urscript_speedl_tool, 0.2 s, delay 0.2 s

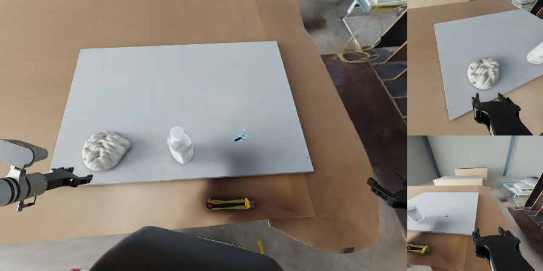R 457 519 111, -16 56 81, 98 2 18, 63. L -389 637 158, 14 91 40, 94 0 -34, 63. Camera 721, 0 91 42, 100 0 0

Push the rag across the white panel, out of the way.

speedl(in_tool([0.000, 0.000, 0.000, 0.00, 0.00, 0.00]), a=5) # right
rq_move(0) # right
speedl(in_tool([-0.011, -0.001, 0.050, 0.00, 0.00, 0.00]), a=5) # left
rq_move(0) # left
